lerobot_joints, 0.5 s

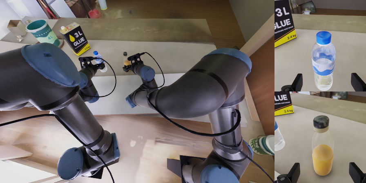R joints -43 -129 -105 22 79 7, 664 143 132, 72 48 -50, 55 -83 0, 88. L joints -62 -114 -133 36 74 9, 627 396 158, 87 13 -47, 15 -99 0, 88. Camera 72 -6 758, 49 9 -87, 10 -99 -5
{"right_j1.pos": -43.1, "right_j2.pos": -129.3, "right_j3.pos": -104.7, "right_j4.pos": 22.2, "right_j5.pos": 79.5, "right_j6.pos": 7.0, "right_grip.pos": 100, "left_j1.pos": -62.0, "left_j2.pos": -113.9, "left_j3.pos": -132.8, "left_j4.pos": 35.8, "left_j5.pos": 74.4, "left_j6.pos": 9.5, "left_grip.pos": 100}

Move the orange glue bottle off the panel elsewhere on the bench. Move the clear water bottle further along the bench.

{"right_j1.pos": -43.6, "right_j2.pos": -133.2, "right_j3.pos": -99.9, "right_j4.pos": 21.3, "right_j5.pos": 79.9, "right_j6.pos": 6.7, "right_grip.pos": 100, "left_j1.pos": -63.1, "left_j2.pos": -118.3, "left_j3.pos": -128.6, "left_j4.pos": 36.1, "left_j5.pos": 75.3, "left_j6.pos": 8.8, "left_grip.pos": 100}
